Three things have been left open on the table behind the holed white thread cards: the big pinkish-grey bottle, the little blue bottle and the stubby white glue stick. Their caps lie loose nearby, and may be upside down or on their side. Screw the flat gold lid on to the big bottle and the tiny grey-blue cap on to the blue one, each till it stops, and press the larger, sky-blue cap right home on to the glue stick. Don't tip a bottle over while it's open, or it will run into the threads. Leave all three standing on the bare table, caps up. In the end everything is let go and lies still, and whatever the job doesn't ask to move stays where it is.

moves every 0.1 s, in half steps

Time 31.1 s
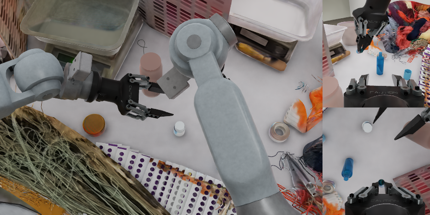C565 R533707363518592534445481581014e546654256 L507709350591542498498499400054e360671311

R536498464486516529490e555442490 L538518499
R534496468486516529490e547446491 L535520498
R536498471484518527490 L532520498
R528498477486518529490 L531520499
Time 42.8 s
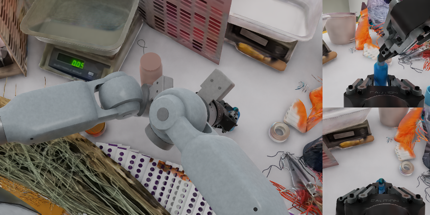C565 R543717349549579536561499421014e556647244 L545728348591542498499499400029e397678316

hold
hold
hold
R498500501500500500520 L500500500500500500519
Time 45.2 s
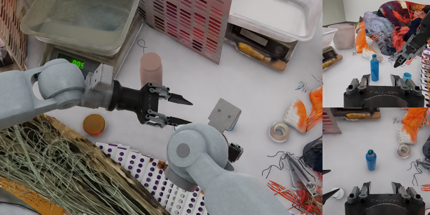C565 R537720330531588536581496441048e565636228 L516712345593537493492502400047e366671315

R496508476492484506500e515470483 L468466471504512488500
R499504481493484504500 L468466473507514486500
R494508480490478507500 L460456464508522480500
R499504484493486504500 L467476483504514488500
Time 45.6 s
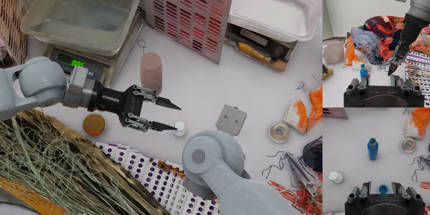C565 R536722326523591534588496452048e567631224 L508705339595527483480508402047e358667315

R502502489495486503500 L462488508504514488500
R499506484492480506500 L447488521507522481500
R505504489494488502500 L456502534507512488500
R504504492492488503500 L479486538506512487500e519502514
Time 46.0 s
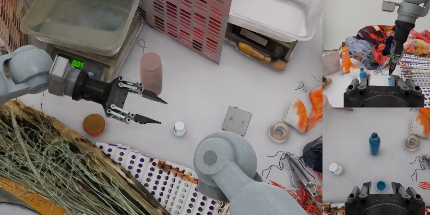C565 R535723323516593532593497462048e569627222 L500703342594518471469515406047e357665318

R498506489490480507500 L488460539507522481500
R506502491492482506500e512464504 L503448558508520480500
R507502493494486502500e512462511 L512454547506516484500
R506500494496488501500 L515460533504514485500
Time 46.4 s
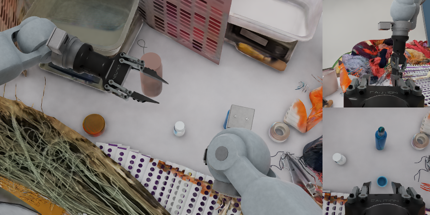C565 R535724321510595528596498473048e570623223 L500694349591509459458524412047e365665325

R505500497498494501500 L509480521502508492500
R506500498498498501500 L508484519501504494500
R502500499497496499500e508470516 L507480514503508493500
R502500499498496501500e509464521 L511474517502508492500
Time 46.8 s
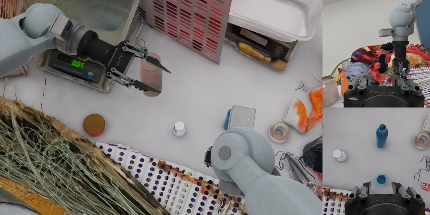C565 R535724320507596527597499477048e571620224 L502688354588504453454529416047e372665329

R503498501498496501500 L509482513501506494500
R504500499 L507488510501504494500
R502500499498498501500 L506488508
Re506472516 L504490507501502497500
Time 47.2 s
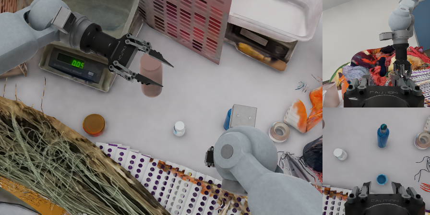C565 R535725320506596526598500479048e572617226 L503686356587502450452531418047e375665332

R503500501500498500500e506466520 L504488507502504496500
L504486507501504494500
R502500499498498501500 L504488507
L504492507
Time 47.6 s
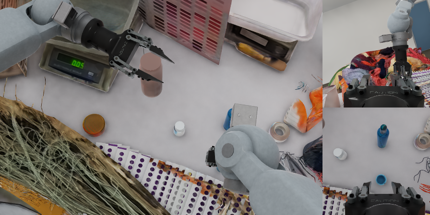C565 R535724320506596526598499480048e572613227 L503684357586501448451533419047e378664333

Re504472517 L504494502
Re504474517 L504496499
L502496499
L502496499
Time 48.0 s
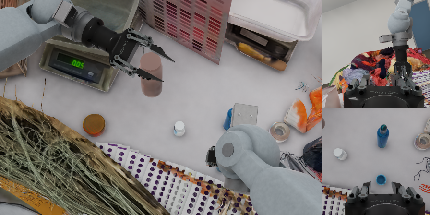C565 R535724320506596526598500480048e573611229 L504684357586501448451533419047e378664333

hold
hold
hold
hold
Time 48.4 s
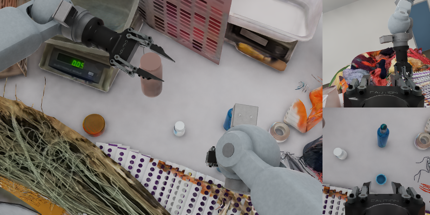C565 R535724320505597525598500480048e573611229 L504684357586500448451533419047e378664333

hold
hold
R502530506
R503560512499498498500
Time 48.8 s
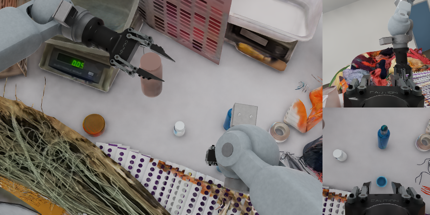C565 R535728321505596526598500481048e572611231 L504684357586500448451533419047e378664333

R504574507
R504544502499500498467
R503516498499500498467e499498510
R501502497500500500476e500492507
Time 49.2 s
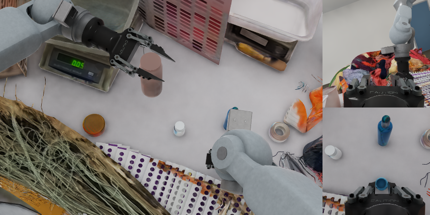C565 R536735322506597525598499481028e572614235 L504684357586500448451533419047e378664333

R499500498500500500488
R501500497500500500488
R501500497500500500488
R499488498
